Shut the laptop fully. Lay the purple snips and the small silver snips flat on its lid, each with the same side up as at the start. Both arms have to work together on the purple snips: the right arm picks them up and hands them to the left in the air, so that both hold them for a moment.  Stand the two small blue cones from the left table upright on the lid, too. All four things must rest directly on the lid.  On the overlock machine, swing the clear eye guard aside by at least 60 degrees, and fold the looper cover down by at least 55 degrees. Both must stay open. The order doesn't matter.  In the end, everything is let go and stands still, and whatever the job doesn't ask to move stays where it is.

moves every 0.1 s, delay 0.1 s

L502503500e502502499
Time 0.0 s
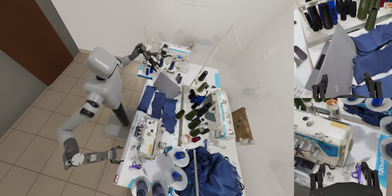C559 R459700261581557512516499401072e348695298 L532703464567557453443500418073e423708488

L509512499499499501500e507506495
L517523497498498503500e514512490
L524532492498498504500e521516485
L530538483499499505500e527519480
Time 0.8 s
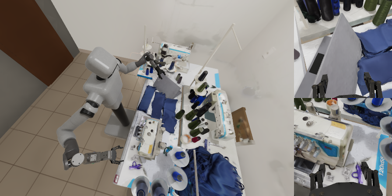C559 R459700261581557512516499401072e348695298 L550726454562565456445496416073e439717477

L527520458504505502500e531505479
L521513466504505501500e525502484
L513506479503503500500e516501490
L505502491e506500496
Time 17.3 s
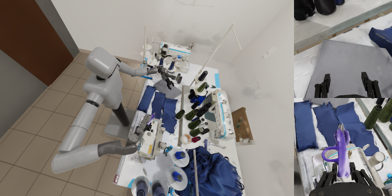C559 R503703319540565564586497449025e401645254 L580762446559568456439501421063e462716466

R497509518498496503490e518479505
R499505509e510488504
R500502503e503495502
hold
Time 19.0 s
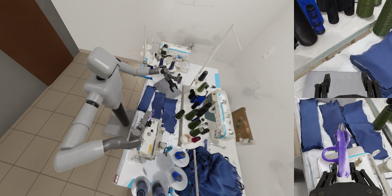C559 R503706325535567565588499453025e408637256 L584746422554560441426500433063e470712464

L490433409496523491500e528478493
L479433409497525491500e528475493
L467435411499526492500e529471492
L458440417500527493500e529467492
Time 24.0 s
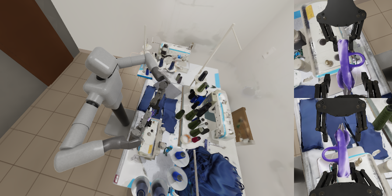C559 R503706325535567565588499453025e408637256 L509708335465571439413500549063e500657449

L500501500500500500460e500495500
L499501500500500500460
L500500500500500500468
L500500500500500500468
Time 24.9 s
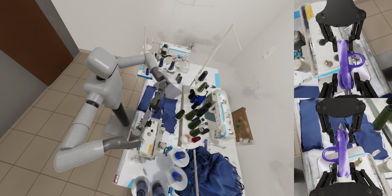C559 R503706325535567565588499453025e408637256 L509708335465571439413500549033e500656449

R500500500500500500526
R500500500500500500526
R500500500500500500522
R500500500500500500506
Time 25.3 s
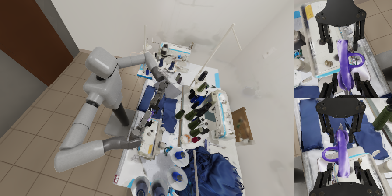C559 R503706325535567565588499453046e408637256 L509708335465571439413500549033e500656449

hold
hold
hold
R492488488500500500515
R484476475500500500515
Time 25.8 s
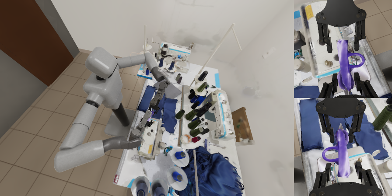C559 R502706325534568565588500453052e406639256 L509708335465571439413500549033e500656449

R477469477502502499517
R469470486502502498510
R481481496502500498506
R498489502502500497500
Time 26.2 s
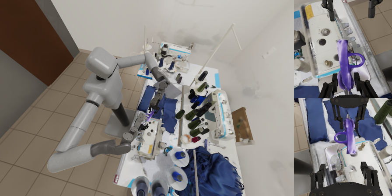C559 R491697317534569564588500453071e392651254 L509708335465571439413500549033e500656449

hold
hold
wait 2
L504499500499499500490e500502501
L515496498497497499490e500507502
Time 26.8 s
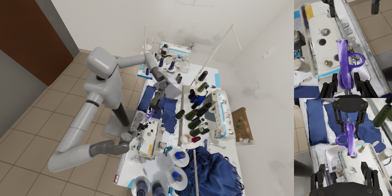C559 R491695317535568565588499453071e391653254 L509708335465571438413500549033e500657449

L532493499494494498490e499514504
L547491502491491497490e498521507
L562492509490487497490e497527509
L574496519490484497490e495531510
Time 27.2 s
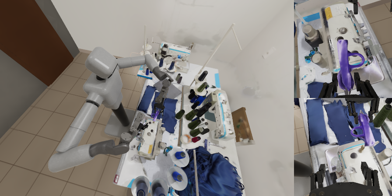C559 R491695317535567565588499453071e391654254 L524704335475566429409509540033e500663451

L583504534490481498490e493534512
L588516551491478499490e490537514
L588531569494475501490e487538515
L581545586497474503490e484537516
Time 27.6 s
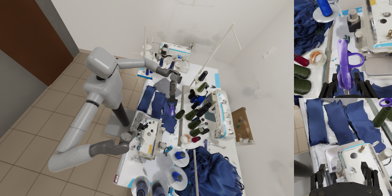C559 R491695317535567565588499453071e391654254 L558707350499556417402517512033e496676456

L569559601500474505490e482535517
L552570611502474506490e479533518
L533578614503475508490e478530518
L515581612504477510490e478526516
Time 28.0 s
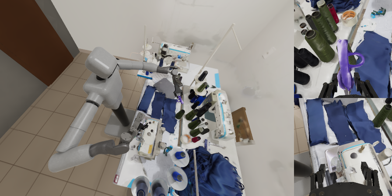C559 R491695317535567565588499453071e391654254 L585730392526558423404513477033e489689462

L499578605505480510490e479521514
L487569592505484510490e481517513
L481558576505487509490e484513511
L482542556503490507490e488510508
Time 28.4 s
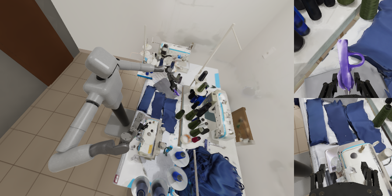C559 R491695317535567565588499453071e391654254 L584760432537567436412503453033e482697467

L487525533502495504490e493505505
L494510513e497502502
L498503504
L499502501
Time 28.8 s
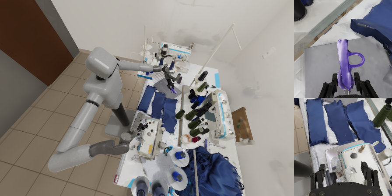C559 R491695317535567565588499453071e391654254 L580768443538570440415501448033e479700469

L499501500
hold
L499506501
L499511500
L499513500
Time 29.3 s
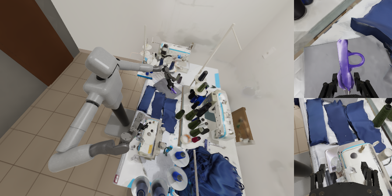C559 R491695317535567565588499453071e391654254 L580770443537571440415501448033e479700468

L500513500
L500513501
L500513500
L500508500500499501524
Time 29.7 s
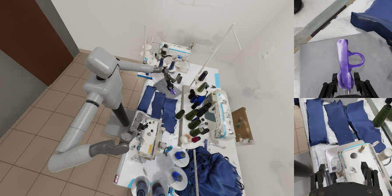C559 R491695317535567565588499453071e391654254 L580775443537571440415501448033e481699465

L500502500500499501524
L500500501500500500520
L500501501500500500505
hold
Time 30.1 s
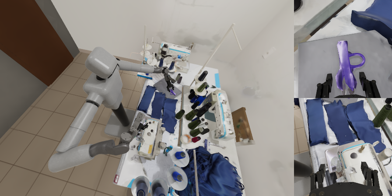C559 R491695317535567565588499453071e391654254 L580776443537571440415500447055e482699464

hold
hold
L496487505
L493473511
L493471514501500499486
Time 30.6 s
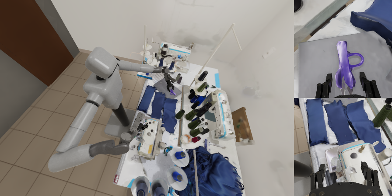C559 R491695317535567565588499453071e391654254 L579773444537571440415499447056e480699467

L493476511501500499486
L494479509500501500479
L495479510500500500486e492490519
L498487506500500499492e494492514
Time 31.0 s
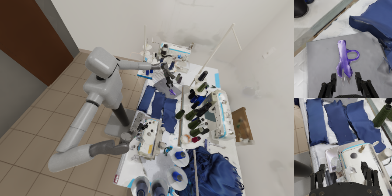C559 R491695317535567565588499453071e391654254 L577762448537571440415500447035e474699475

L497499504
L499502500
hold
hold
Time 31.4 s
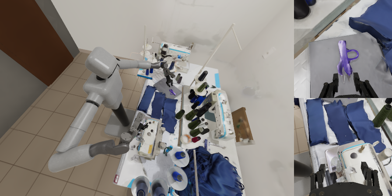C559 R491695317535567565588499453071e391654254 L576761450537571440415500448031e473698478

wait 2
L500500496500501500500e501500499
L498501482502506499500e503501496
L496502463504513497500e506501492
L493502442506521495500e510501488
L488503428508527493500e513500484
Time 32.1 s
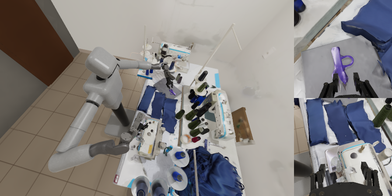C559 R491695317535567565588499453071e391654254 L575762440532573439409505459031e475698476

L481502417509532491500e515500481
L472502410510537490500e517499478
L463501406511541489500e519497475
L455501407512544488500e520494473
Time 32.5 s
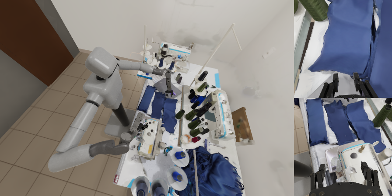C559 R491695317535567565588499453071e391654254 L566764407512579440402520507031e481697468

L446502412512546487500e520492472
L439504422512548486500e519490472
L435507435513548486500e518488471
L435509449513548486500e516487471
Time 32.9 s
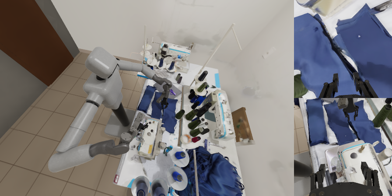C559 R491695317535567565588499453071e391654254 L543766373492589454434529569031e489694457

L437510463513547486500e515485472
L442511477514544487500e513484474
L449512488513540488500e511484475
L458511496512536490500e509485478
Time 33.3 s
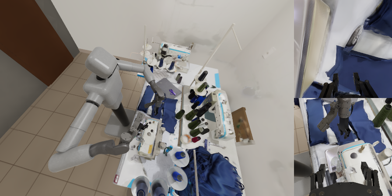C559 R491695317535567565588499453071e391654254 L519770360488597480496519598031e495689446

L466510504511531492500e507487481
L475508506509525493500e505489485
L483506507507518495500e504491489
L490503504505511497500e502494493
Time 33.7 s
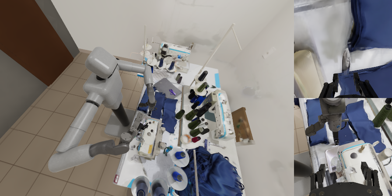C559 R491695317535567565588499453071e391654254 L507774361495600498537504593031e497684439

L497501502502504498500e501498497
hold
hold
hold
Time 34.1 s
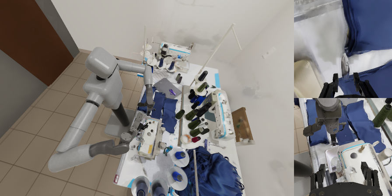C559 R491695317535567565588499453071e391654254 L505775362497600501543500590031e498682437

hold
L500501500
L499503500
L499504501e504487495
L499504501e505483493
L503503502
L500504501
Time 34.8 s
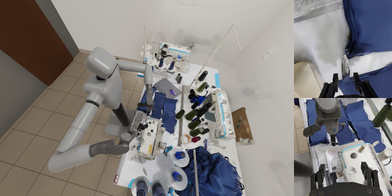C559 R491695317535567565588499453071e391654254 L505776362497600501543500590031e499679436

L499504501
L499504500e503490493
L499505500e503487492
L503504501
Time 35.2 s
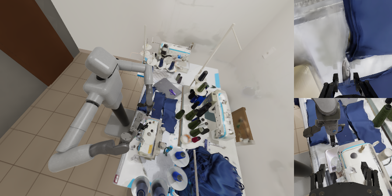C559 R491695317535567565588499453071e391654254 L504778362497600501543501590031e499677435

L501504501
L500504500
L499504500
L499505500e501495495
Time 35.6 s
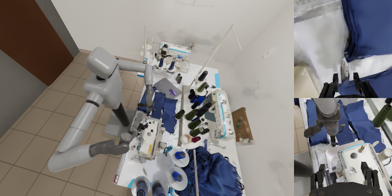C559 R491695317535567565588499453071e391654254 L505779363497600501543500590031e500676434

L499505500e501494494
L502504501
L501504500
L500504499
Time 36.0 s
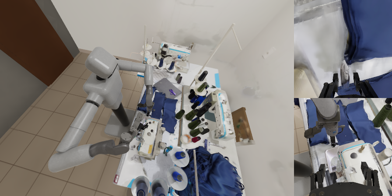C559 R491695317535567565588499453071e391654254 L505781363497600501543500590031e500675433

L499505499
L500505500
L500505500
L500505500
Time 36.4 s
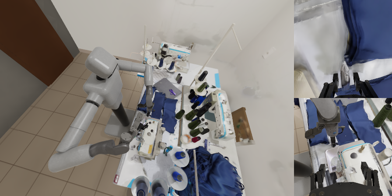C559 R491695317535567565588499453071e391654254 L505782363497600501543500590031e500675432

L500500500
L500500500
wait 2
L500501500
L500502500
L500503500500500500494
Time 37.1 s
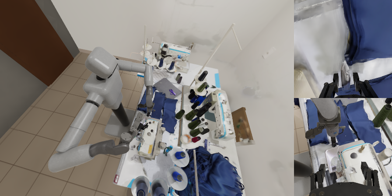C559 R491695317535567565588499453071e391654254 L505783362498600501543500590030e500676432

L499503500500500500494
L499503501500500500488
L499503502500500500488
L500502502500500500488
